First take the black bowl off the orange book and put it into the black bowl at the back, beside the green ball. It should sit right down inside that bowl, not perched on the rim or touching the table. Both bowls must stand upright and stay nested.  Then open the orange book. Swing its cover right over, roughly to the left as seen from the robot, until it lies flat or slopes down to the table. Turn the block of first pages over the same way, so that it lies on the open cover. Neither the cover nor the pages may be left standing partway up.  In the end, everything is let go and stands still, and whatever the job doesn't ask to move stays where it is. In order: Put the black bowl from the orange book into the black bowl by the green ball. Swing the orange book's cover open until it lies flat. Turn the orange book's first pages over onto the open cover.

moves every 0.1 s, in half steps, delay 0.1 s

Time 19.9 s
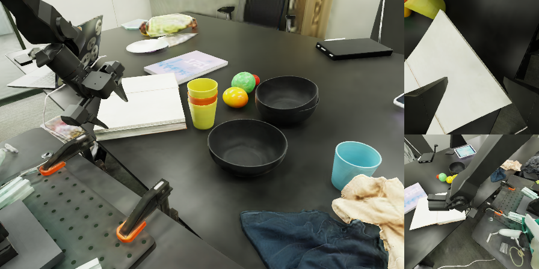C536 R440589397541589520456538419086

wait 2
R510520508
R520542512
R520544516500498498500
R514532520
R504506516
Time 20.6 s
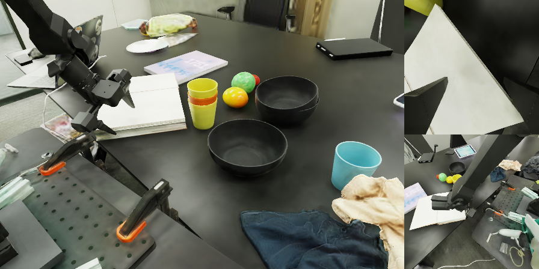C536 R443596400542589520457539419086

R500486510498500500500
R496470508500496500500
R496464508502492500500
R492454512504480496500
R490450516504468492500
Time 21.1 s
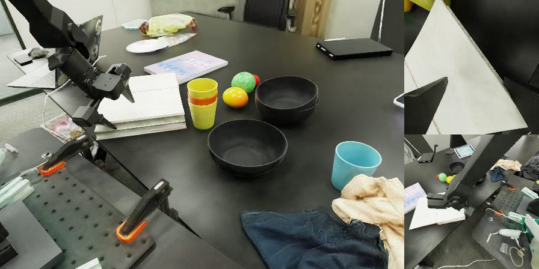C536 R443590401541588522462539416086

R484440518506458486500
R482430520508456484500
R478416528510454482494
R476408532508452480494
R471410546502446474490
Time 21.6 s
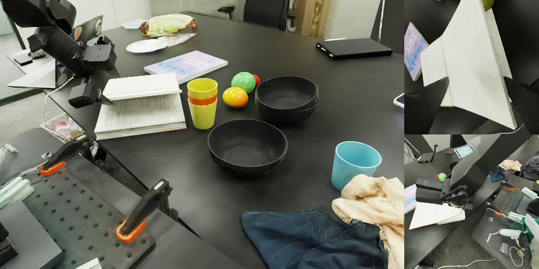C536 R438572407539581543502546411077

R465412560500440468495
R461434573492438464487
R459450583486440462494
R467472588479442460500
R475490592477444458506
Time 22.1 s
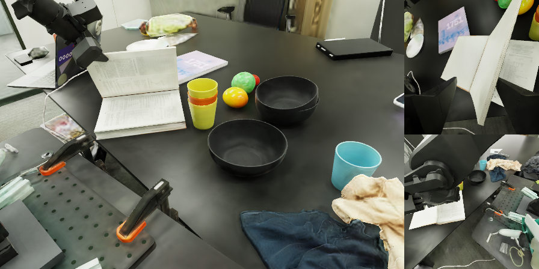C536 R428557426535574557559530425064

R485504590479446456506
R487514584479444454506
R497524576483446452517
R505530570485448450513
R503550572487454454509
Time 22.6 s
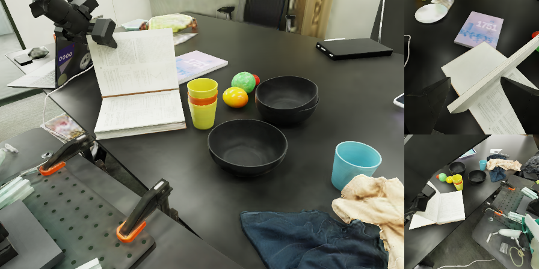C536 R425562445534570562592490461085

R501568578489458460500
R495588568492464466500
R495600554490468466500
R494594530486466464500
R498582512481464460500
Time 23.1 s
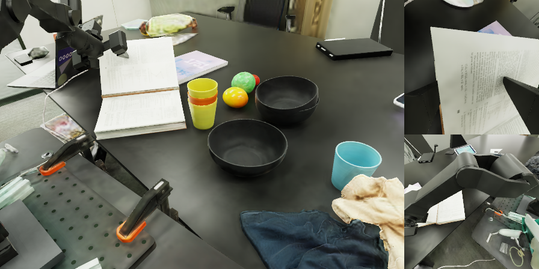C536 R425584459534566567591459495085

R484556500484470470500
R470540494488476480500
R456504491494480490500
R450474487498480496500
R460438483498482500500
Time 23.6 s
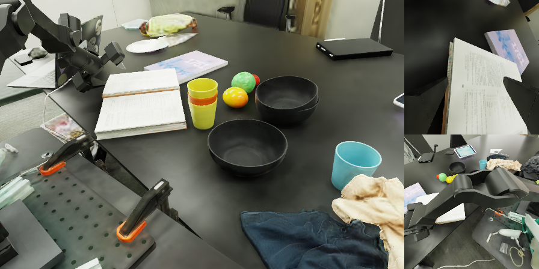C536 R418590457529567569581445519085

R474414480500484502500
R486416482500488500500
R492432486500492500500
R498468492
R498494496
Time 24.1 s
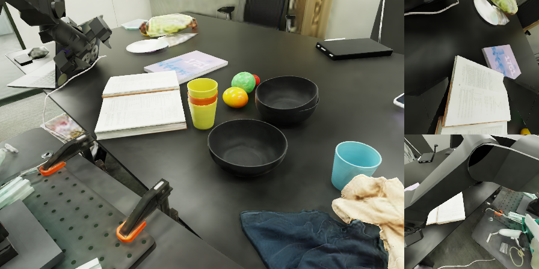C536 R414572454522566571580446525085

R500504500
R500504498
hold
hold
hold
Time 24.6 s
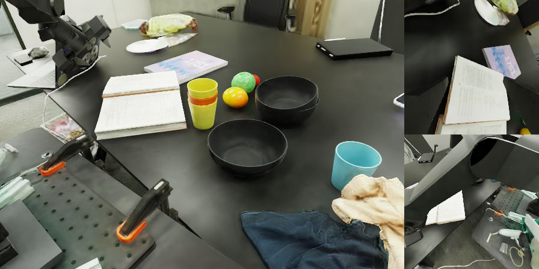C536 R414573454522567571580446526085

hold
hold
hold
hold
hold
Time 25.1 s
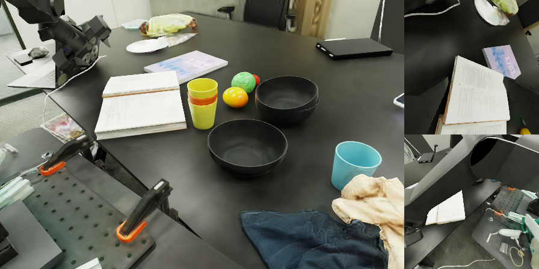C536 R414573454522567571580446526085

hold
hold
hold
hold
hold
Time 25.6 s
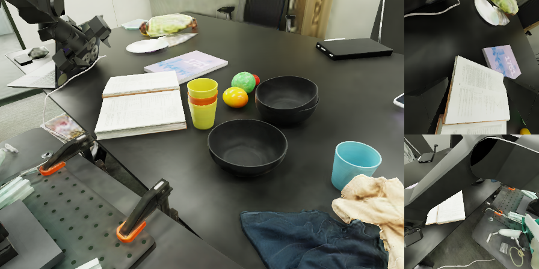C536 R414573454522567571580446526085

hold
hold
hold
hold
hold
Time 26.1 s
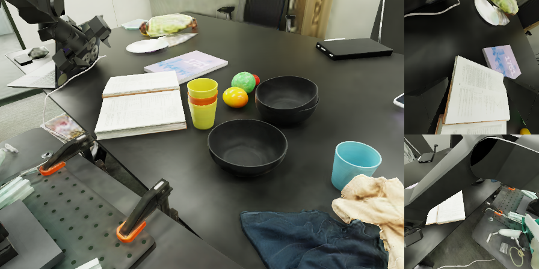C536 R414573454522567571580446526085

done
